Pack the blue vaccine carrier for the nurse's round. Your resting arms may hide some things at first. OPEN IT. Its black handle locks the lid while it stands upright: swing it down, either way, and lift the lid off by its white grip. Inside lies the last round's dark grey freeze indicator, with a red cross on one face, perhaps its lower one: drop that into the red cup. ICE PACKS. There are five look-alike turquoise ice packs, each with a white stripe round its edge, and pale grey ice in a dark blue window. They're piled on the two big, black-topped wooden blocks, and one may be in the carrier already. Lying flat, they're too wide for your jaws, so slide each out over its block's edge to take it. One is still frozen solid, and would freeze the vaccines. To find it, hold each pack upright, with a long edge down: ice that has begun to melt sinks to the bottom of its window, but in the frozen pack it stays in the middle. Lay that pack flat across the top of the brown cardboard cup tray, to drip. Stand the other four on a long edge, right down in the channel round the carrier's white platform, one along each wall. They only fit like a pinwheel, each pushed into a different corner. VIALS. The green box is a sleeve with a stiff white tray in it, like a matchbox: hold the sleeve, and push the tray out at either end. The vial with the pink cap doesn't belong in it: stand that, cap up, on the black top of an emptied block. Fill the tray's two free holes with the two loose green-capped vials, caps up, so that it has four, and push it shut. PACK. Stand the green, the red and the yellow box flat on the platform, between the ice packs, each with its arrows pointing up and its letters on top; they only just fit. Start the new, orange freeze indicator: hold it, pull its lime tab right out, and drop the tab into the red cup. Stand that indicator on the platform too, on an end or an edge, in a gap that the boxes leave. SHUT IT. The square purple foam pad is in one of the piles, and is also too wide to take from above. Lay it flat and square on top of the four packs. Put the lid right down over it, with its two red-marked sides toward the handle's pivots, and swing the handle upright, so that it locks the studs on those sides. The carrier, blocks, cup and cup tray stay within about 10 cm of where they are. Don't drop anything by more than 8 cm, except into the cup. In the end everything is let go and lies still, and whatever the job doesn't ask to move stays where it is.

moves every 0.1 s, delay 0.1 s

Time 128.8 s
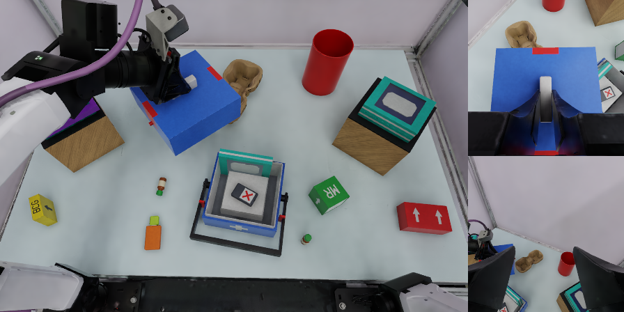C563 R551529317461487591592494539088 L475616349566552555564499423016

L440534583506455497490
L442540578507457497490
L443541574509459497490
L448545566509463498490
L452547561509467498490
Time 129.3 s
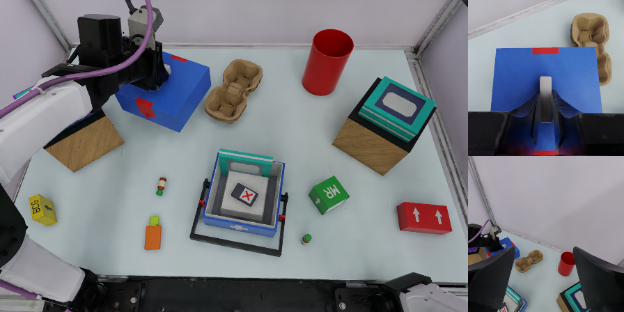C563 R551529317461487591592494539088 L454639375530554579594499465016

L466542545509476499490
L477536531509484499490
L486523519508491499490
L490512516509494499490
L492504515508495499490
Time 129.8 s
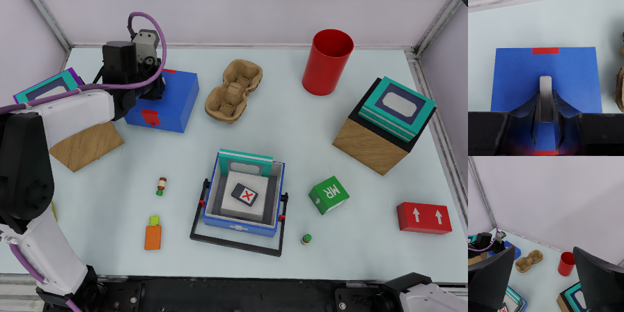C563 R551529317461487591592494539088 L448657382517555582598499480016

L491504512507496500490
L491503510505496500490
L491503508504496500490
L491502507503496500490
L490502507503496500490
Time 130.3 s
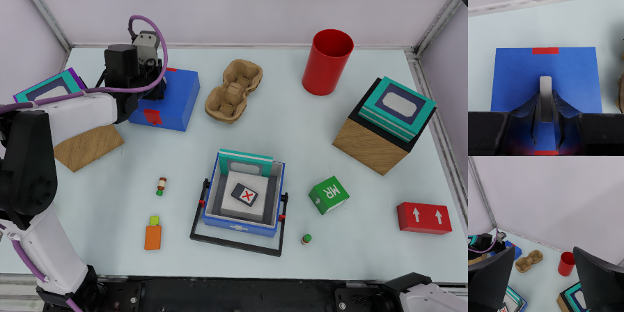C563 R551529317461487591592494539088 L449658383517552583598499481016

L490502507503496500490
L491502507503496500490
L491502506503496500490
L493502504502497500490
L495501502
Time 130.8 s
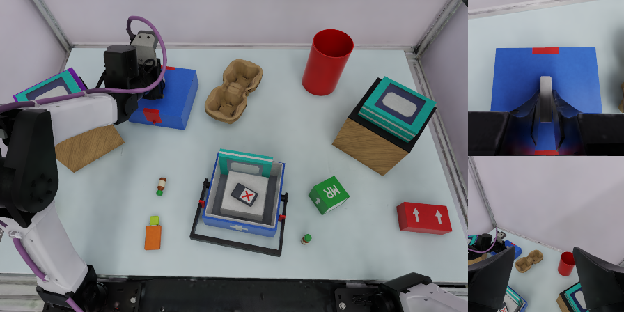C563 R551529317461487591592494539088 L447659385515551585598500483016

L498500501
L499500500
hold
hold
L501501499500500500525
L501501499500500500525
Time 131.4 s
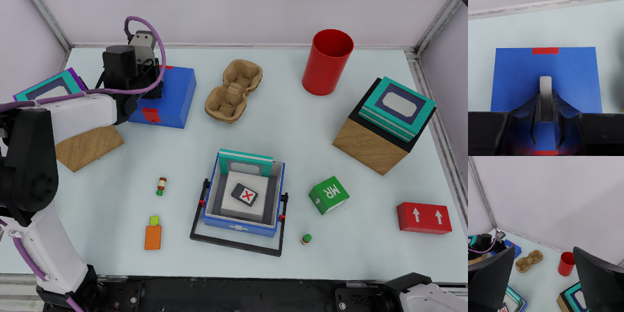C563 R551529317461487591592494539088 L446659385514550586599500484016

L501501499500500500523
hold
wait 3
L500500498499500501500
L500500496
L500494491498501501500
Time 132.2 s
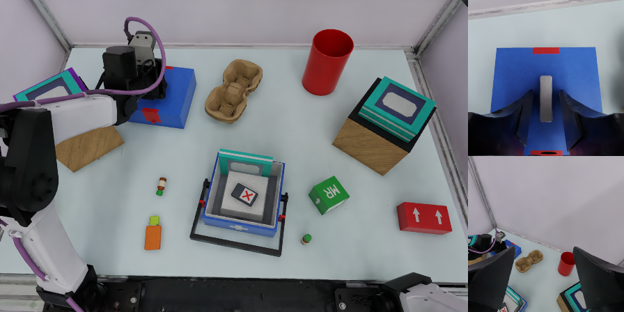C563 R551529317461487591592494539088 L446659385513550586599500485040

L500488485
L499478479
L498469474
L499465480
L500464488502501500500
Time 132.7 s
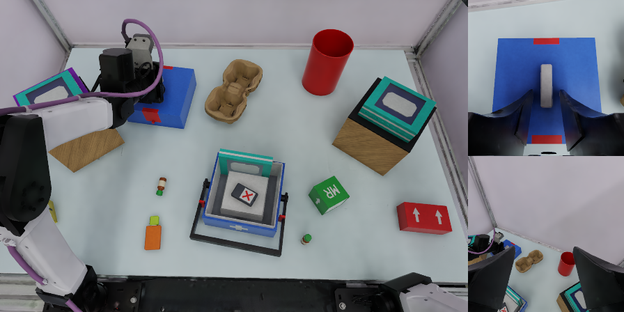C563 R551529317461487591592494539088 L445657380513552584599500485040

L501474493
L502484494
L502488495
L502487496
L502486497
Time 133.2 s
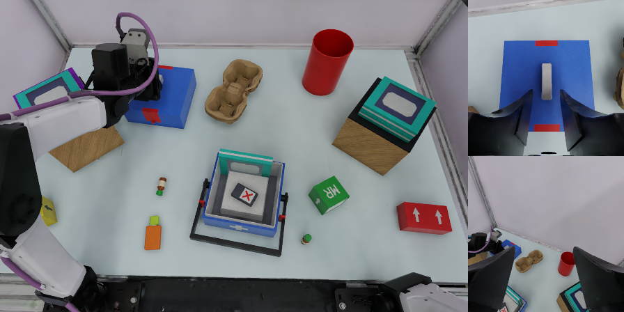C563 R551529317461487591592494539088 L445652379513552585599500485040

L502485497
L502486498
L502488499
L502493500
L501498501
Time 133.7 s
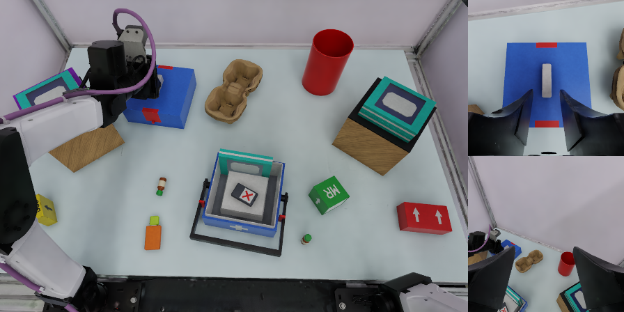C563 R551529317461487591592494539088 L445649378513551585599500485040

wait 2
L501499502
L501499502
L501499502
L501499502
L501499502
hold
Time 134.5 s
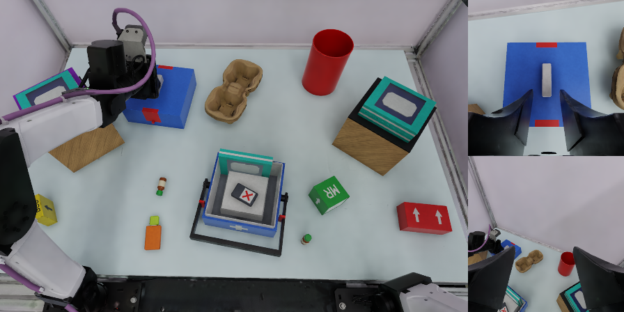C563 R551529317461487591592494539088 L445649378513551585599500485040

hold
hold
hold
hold
R498513498497500497466 L503497488500506500500
R495525496494499494466 L507491475499511500500
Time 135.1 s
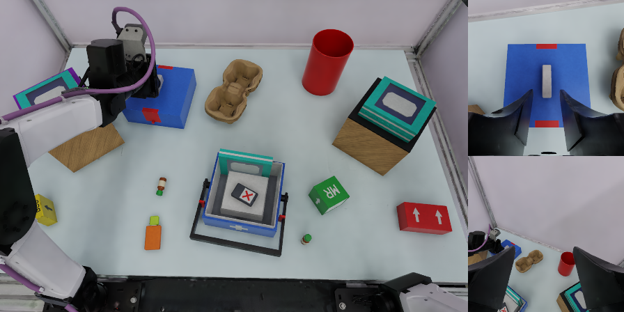C563 R551529317461487591592494539084 L445648378513550585599500485040

R486550494488496489476 L509477450499519499500
R479568492483494485500 L511464428499525498500
R474581492480493483500 L509454415500528497500
R473585493479492482500 L508453412500529497500
R472589496479493481500 L509457412499530498500
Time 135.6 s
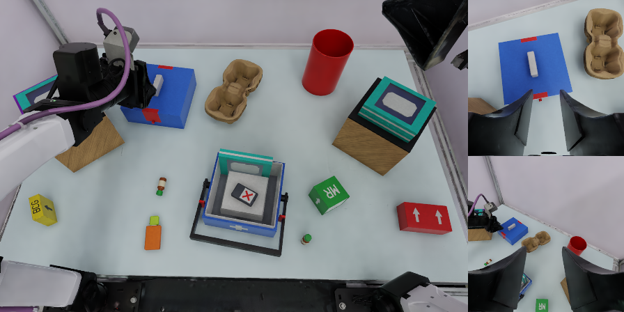C563 R542549314451508587586490550055 L447633360532546583593499464040

R472589497479493480500 L511463411497531498500
R471587495479492480500 L512470409495532498500
R473584494480492481500 L512471407494532498500
R471584494480491482500 L513467409496532498500
R469585493480490482500 L513464411497531497500
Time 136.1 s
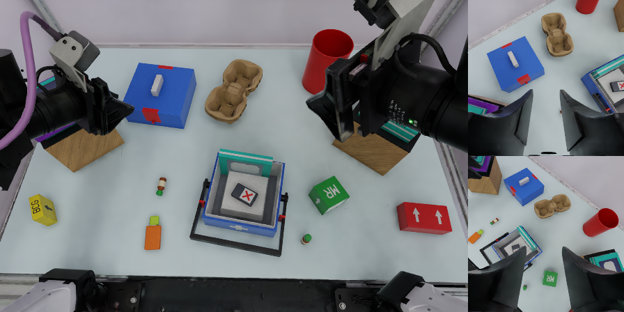C563 R528584311445545571575488565055 L448608328560539570575503434040

R468583493481490483500 L512470422497527497500
R467581492482489483500 L511477433495523497500
R467582491482489483500 L510490453493518497500
R467581491482488484500 L508498468492513497500
R466577492483488485500 L506508482492508497500
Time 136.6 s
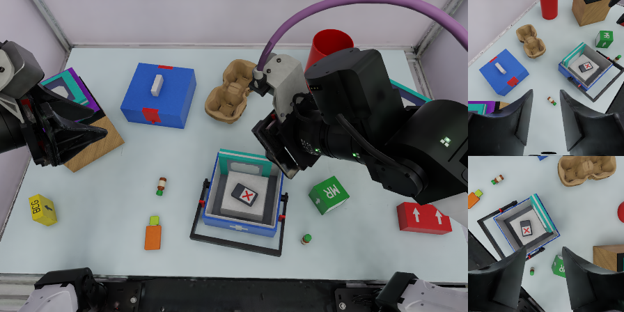C563 R517613309450571550564491576055 L449593309573536558560508420040

R465572493483488487500 L504514490491505496500
R467561494486489489500 L503513494493503496500
R472553493487490491500 L503512496493502496500
R482538493491493493500 L503511496493502496500
R490526493493495495500 L503512496493502496500
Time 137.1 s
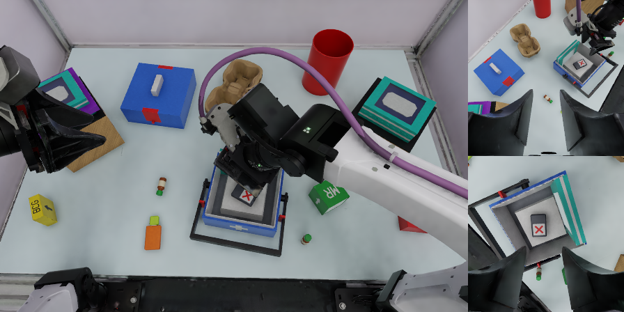C563 R506641307462588526554498584055 L449593307575537555557507418040

R494511495497497498500 L503511496493502496500
R495503497 L503511496493502496500
R496500497 L503511497494502497500
R496500497 L502509498495502498500
R496500497 L501505498497501499500
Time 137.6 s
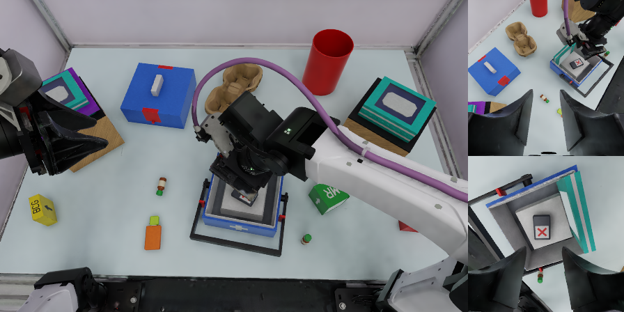C563 R505646306464591523553500585055 L450595306576537553556502418040

R496500497
R496500498
R497500499
hold
hold
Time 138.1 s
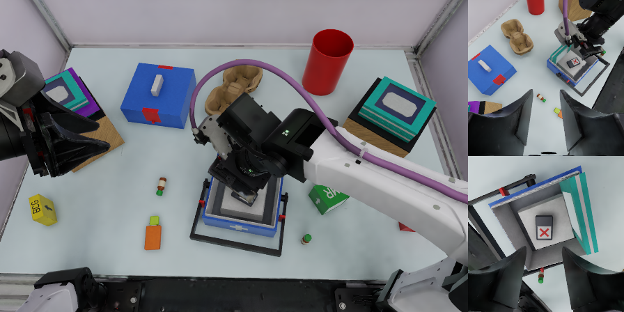C563 R505646305464591521552500586055 L450597306577538551556499417040

R499498501
R499498501
R499498501
R499498501
R499498501
R499498501
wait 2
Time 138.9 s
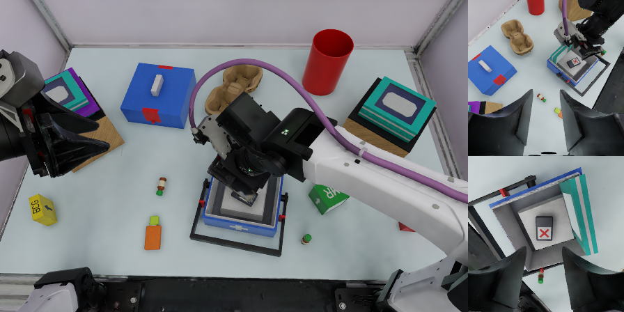C563 R504646305463591521551500586055 L450596306577538552556500417040

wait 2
R497509502501500501500
R493518505501500502500
R493529505
R497540501
R502543497
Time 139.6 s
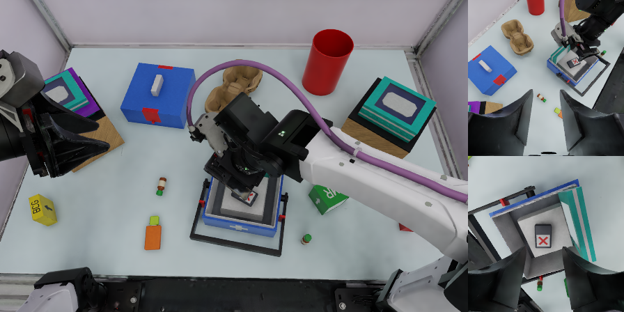C563 R502648308461589524551500586055 L450596306577538552556500417040

R503538497
R502533497
R502531497
R505528496499500498500
R507526494498500497500
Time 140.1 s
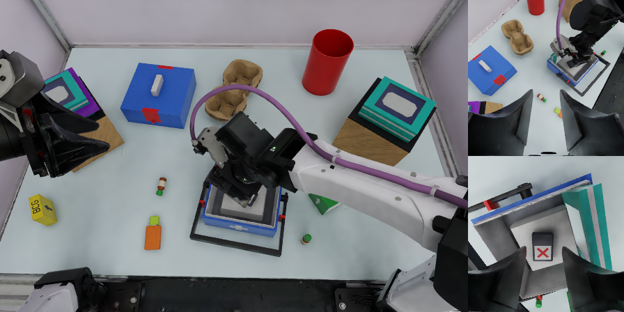C563 R502660307461589523551500586055 L450596306577538552556500417040

R507519494498500497500
R508515494498500498500
R508512494498500498500
R508511494498501498500
R508511494498501497500
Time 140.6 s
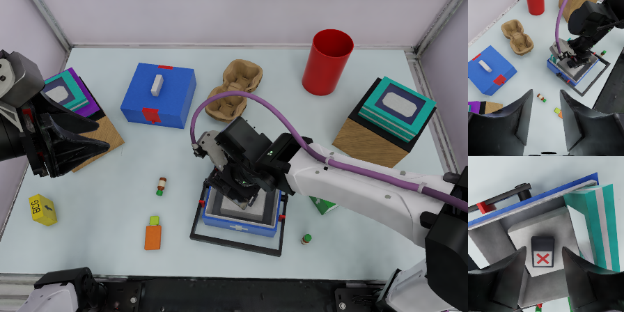C563 R501662308461589523551500586055 L450596306577538552556500417040

R508511493498501497500
R508510494498501497500
R505506496
R503502499
hold
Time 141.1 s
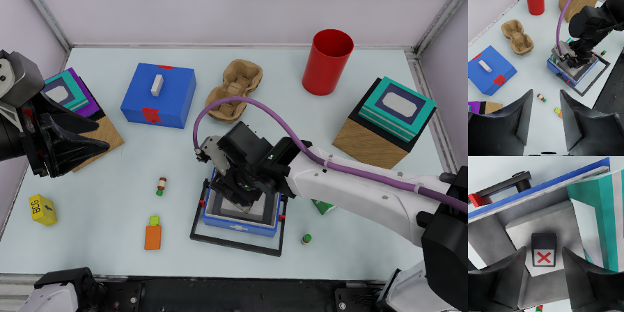C563 R503665306463591521551500586055 L450596306577538552556500417040

hold
R501500500500500500460
R500500500500500500460
R500500500500500500460
R500500500500500500466
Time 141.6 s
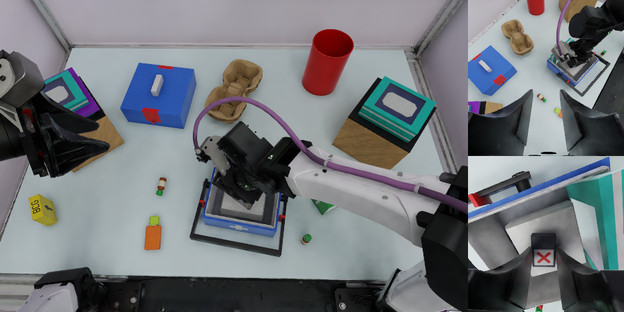C563 R503665306463591521551500586035 L450596306577538552556500417040

R500500500500500500466
R500500500500500500466
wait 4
R502486499499500500490
R504473498499500499490
R506457498
R506441501
R506426513505503503490
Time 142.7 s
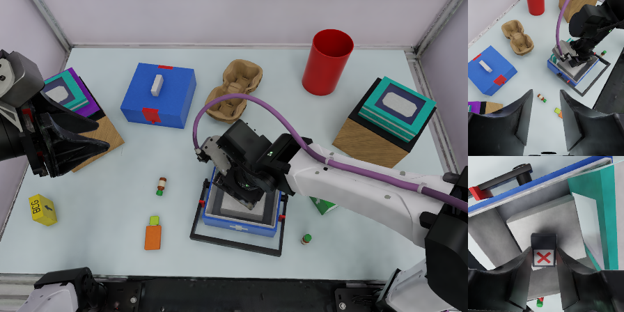C563 R504662305466592519551501586035 L450596306577538552556500417040

R510419522509505506490
R525430543514511510490
R540443562519517512490
R552454576522521513490
R553458582525522515490
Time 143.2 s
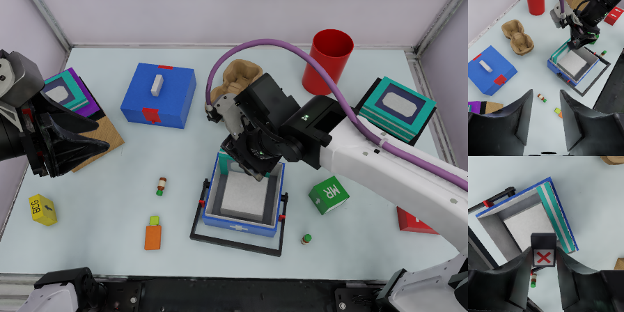C563 R512639320460584537564497577035 L450596306577538552556500417040

R552464582525522515490
R551466584525522515490
R550456587528523516490
R550446590531523517490
R552446590532524516490
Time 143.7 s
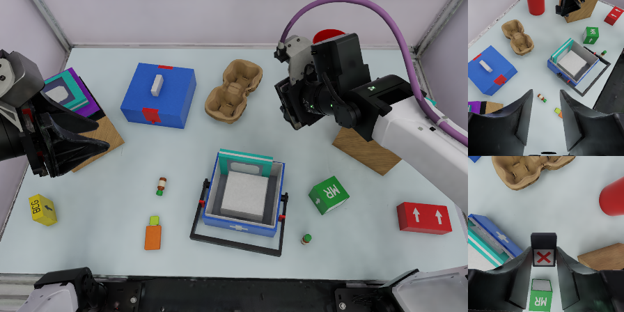C563 R535631349466565568586491551035 L450596306577538552556500417040

R554451589530524516490
R555455588529524515490
R557452587529525515490
R553449586529523514490
R549448584529522513490
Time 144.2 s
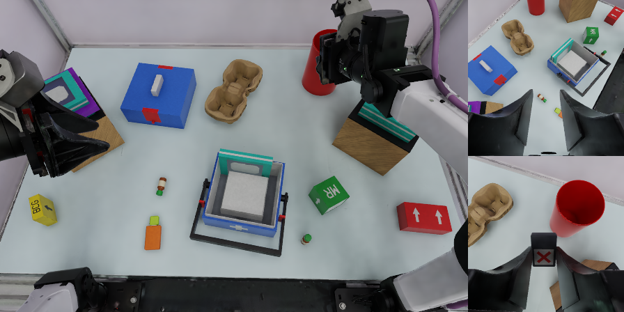C563 R554628374480546586597495525035 L450596306577538552556500417040

R533461574523515509490
R518475564517509505490
R507486546511504503490
R504491532507502501490
R505485519507502501490
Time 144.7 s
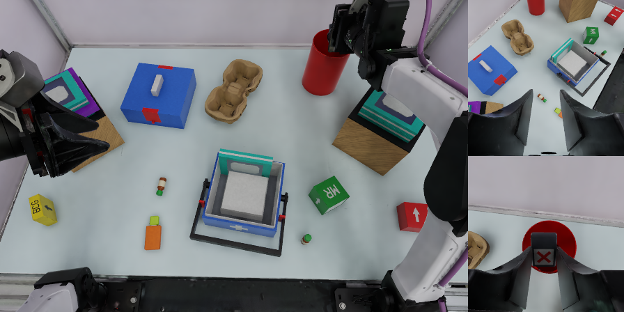C563 R563629397490534594599500511035 L450596306577538552556500417040

R505476513508502501490
R505470511509502501490
R505469511509502501490
R506469511509502501490
R506470511509502501490
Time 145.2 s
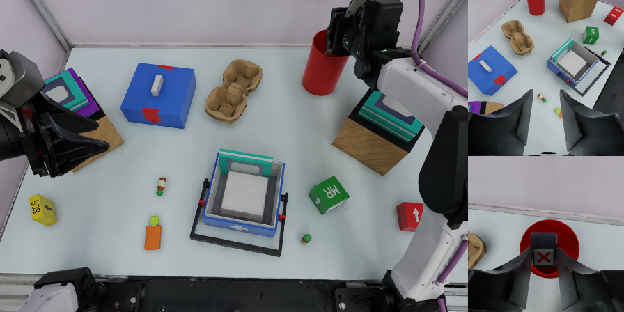C563 R562631398490535593599500511035 L450596306577538552556500417040

R505474509508502501490
R506484506505502500490
R505493502
R504498501
R502500500
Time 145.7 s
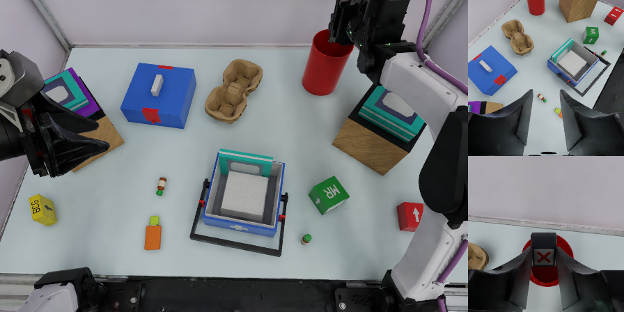C563 R563624401491528596600500509035 L450596306577538552556500417040

hold
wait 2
R500500500500499500525
R500500499500499500525
R500501499500499500524
hold
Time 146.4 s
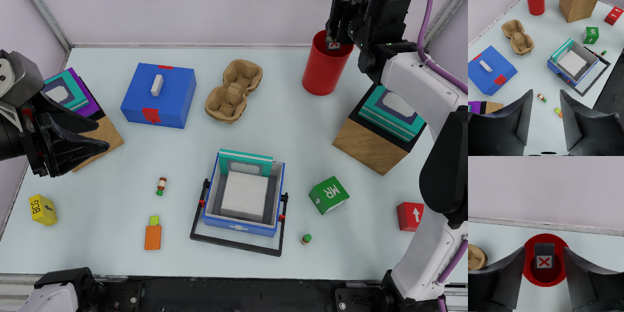C563 R564624401492528596600500508058 L450596306577538552556500417040

R498501499
R498501499
R498501499
R499501499
R499501499
R499502499
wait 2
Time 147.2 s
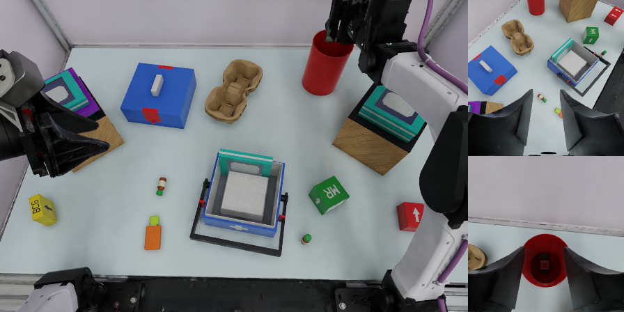C563 R564623401492527596600500509059 L450596306577538552556500417040

hold
R500502499
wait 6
R489507487496494496479
R477512475492488493479
R462517453486478488485
R452514436483471485500
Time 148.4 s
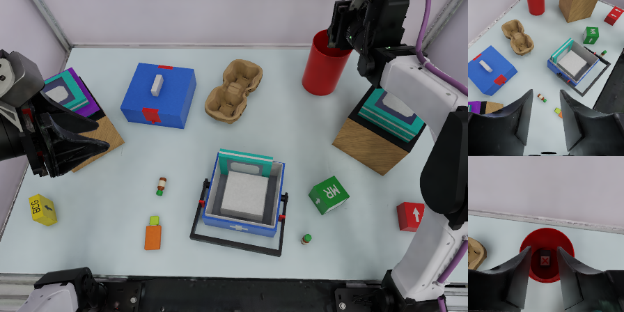C563 R563628398488532594599498513039 L450596306577538552556500417040

R441510423482465483500
R437511417481463482500
R439513418481463481500
R442517419480464480500
R445526418477465480500
